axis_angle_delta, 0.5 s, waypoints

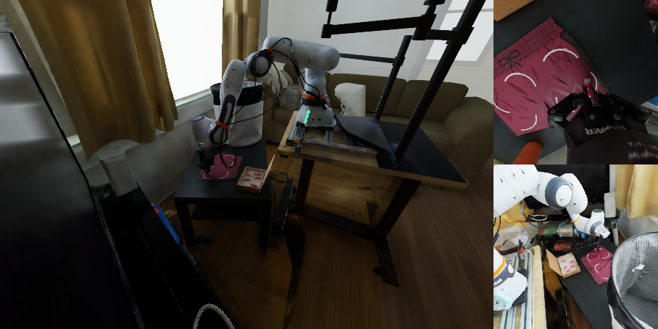R 536 333 38, -6 1 -100, 32 95 -1, 13. Camera -36 1172 744, 29 -78 -55, -94 -35 0

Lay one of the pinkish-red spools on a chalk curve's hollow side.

position: 0.0 0.4 -1.4; rotation: 0.39 0.81 -0.43 1.6; gripper: 0.0
